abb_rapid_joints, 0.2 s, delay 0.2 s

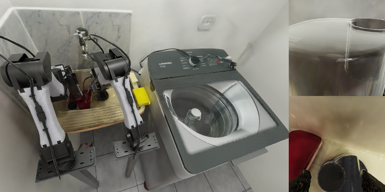R joints 17 134 65 18 -1 1, 477 -2 102, 60 18 -78, 28 -96 -1, 61. L joints 4 124 46 54 1 -6, 498 175 200, 91 3 -41, 9 -99 12, 94. Camera -185 -32 820, 57 -29 -77, -29 -95 14
T_ROB_R: MoveAbsJ [16.9,134.0,64.7,17.9,-0.6,0.8], vmax, fine, tool0;
T_ROB_R: g_MoveTo 60.7;
T_ROB_L: MoveAbsJ [4.2,124.2,46.0,54.4,1.4,-5.8], vmax, fine, tool0;
T_ROB_L: g_MoveTo 94.0;

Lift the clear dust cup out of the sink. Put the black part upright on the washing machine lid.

T_ROB_R: MoveAbsJ [17.1,134.8,65.4,18.7,-0.7,0.7], vmax, fine, tool0;
T_ROB_R: g_MoveTo 60.0;
T_ROB_L: MoveAbsJ [3.9,124.8,46.5,53.5,1.1,-6.0], vmax, fine, tool0;
